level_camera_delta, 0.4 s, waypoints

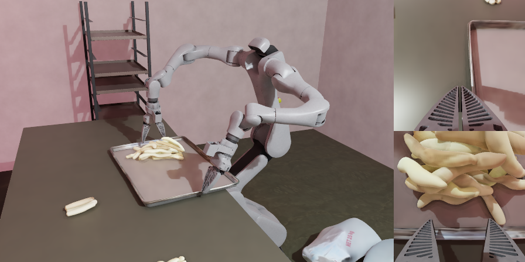R -254 778 1978, -4 100 7, -91 -1 -42, 119. L 35 774 1384, -45 87 -20, -42 -1 91, 3. Camera 827, 0 34 94, 100 0 0

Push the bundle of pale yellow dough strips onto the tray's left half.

R499511506501500500500 L496508501499500500501
